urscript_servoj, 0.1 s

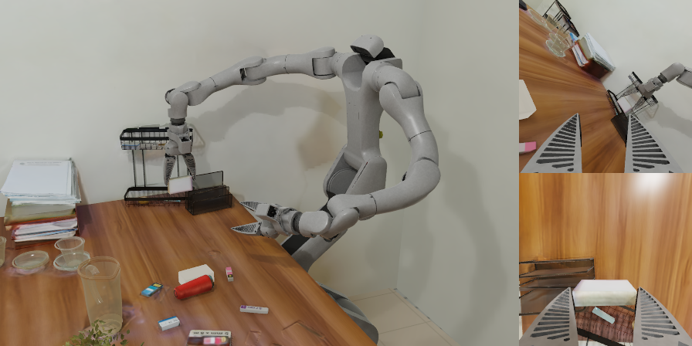R joints -2 -47 -98 -63 1 -11 76, 595 -369 146, 0 -6 -100, 99 10 0, 105. L joints 90 44 1 -91 -64 42 -48, 508 141 191, 47 -86 -21, -49 -45 75, 77. Camera 1005 1686 932, -32 -88 -34, -94 34 0
servoj([-0.0423, -0.8276, -1.7045, -1.1081, 0.0139, -0.1925, 1.3249]) # right
rq_move(32) # right
servoj([1.5726, 0.7629, 0.0103, -1.5831, -1.1225, 0.7319, -0.8294]) # left
rq_move(91) # left

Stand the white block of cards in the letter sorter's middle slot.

servoj([-0.0403, -0.8269, -1.7027, -1.1159, 0.0164, -0.2031, 1.3256]) # right
rq_move(45) # right
servoj([1.5641, 0.7537, 0.0192, -1.5839, -1.1202, 0.7322, -0.8200]) # left
rq_move(80) # left
